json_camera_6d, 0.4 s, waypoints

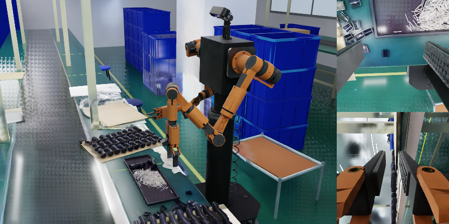R -145 28 2520, -81 20 -55, 0 94 34, 18. L 18 227 1555, 1 93 36, -30 -34 89, 73. Camera 915, 0 -94 -34
{"right": {"position": [-0.145, 0.028, 2.520], "rotation": [-0.580, -0.280, 0.765, -0.002, 0.940, 0.342], "gripper": 0.018}, "left": {"position": [0.018, 0.227, 1.555], "rotation": [-0.953, 0.116, -0.280, -0.303, -0.344, 0.889], "gripper": 0.073}}

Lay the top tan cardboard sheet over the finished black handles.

{"right": {"position": [-0.148, 0.030, 2.519], "rotation": [-0.581, -0.280, 0.765, 0.005, 0.938, 0.347], "gripper": 0.016}, "left": {"position": [0.018, 0.226, 1.552], "rotation": [-0.953, 0.115, -0.281, -0.304, -0.343, 0.889], "gripper": 0.073}}
